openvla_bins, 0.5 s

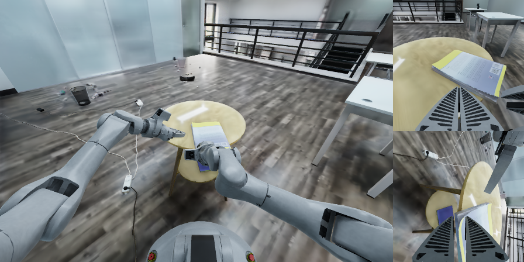R 12 101 792, -19 6 98, 0 -100 6, 26. L -72 17 848, 61 15 78, 66 44 -60, 0. Base. Camera 584, 0 -81 -59

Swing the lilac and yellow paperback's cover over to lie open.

128 128 130 128 128 126 57 129 128 129 128 128 129 1 128 128 128
